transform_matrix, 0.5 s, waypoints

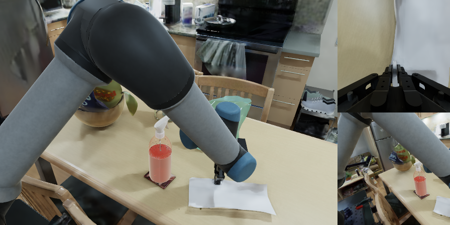R 628 -201 41, -1 -1 -100, -92 -39 2, 9. Camera 2 -348 719, 73 41 -54, 50 -87 1
matrix: 0.387 -0.922 -0.015 0.628 -0.922 -0.386 -0.015 -0.201 0.008 0.019 -1.000 0.041; gripper: 0.009

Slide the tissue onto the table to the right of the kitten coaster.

matrix: 0.387 -0.922 -0.014 0.635 -0.922 -0.386 -0.015 -0.199 0.008 0.019 -1.000 0.028; gripper: 0.042
